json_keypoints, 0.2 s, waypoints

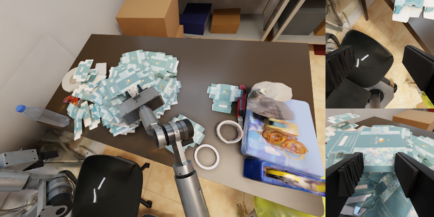R 678 120 139, 63 60 -48, 66 -75 -7, 46. L 350 446 105, 21 1 -98, 60 -79 12, 72. Camera 454 -132 579, 34 24 -91, 18 -97 -19
{"right": {"points": [601.6, 48.0, 196.7, 656.0, 145.0, 141.0, 699.3, 95.9, 136.4]}, "left": {"points": [324.7, 444.9, 222.4, 377.1, 409.2, 110.6, 322.1, 482.0, 99.4]}}

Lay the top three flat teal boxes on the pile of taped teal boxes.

{"right": {"points": [601.9, 47.7, 192.8, 656.8, 144.0, 137.1, 698.7, 96.9, 132.7]}}
